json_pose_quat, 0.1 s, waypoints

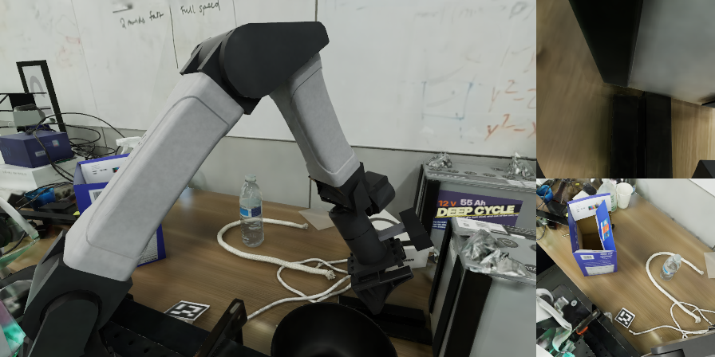R 362 -259 28, 9 -53 -84, -98 -19 1, 46. Camera -77 -262 419, 84 42 -34, 44 -90 -2
{"arm": {"position": [0.362, -0.259, 0.028], "rotation": [0.185, 0.740, -0.610, 0.214], "gripper": 0.046}}

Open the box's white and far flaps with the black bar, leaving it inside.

{"arm": {"position": [0.360, -0.256, 0.013], "rotation": [0.185, 0.743, -0.609, 0.205]}}
